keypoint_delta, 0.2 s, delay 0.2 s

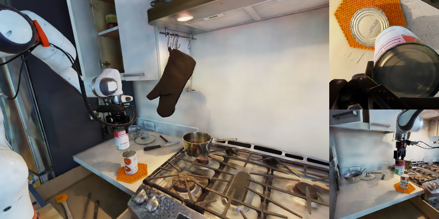R -273 329 843, 0 100 1, -97 0 24, 75. Camera 563, -2 25 97, 100 8 0

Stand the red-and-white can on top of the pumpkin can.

R542501463458501505538501491
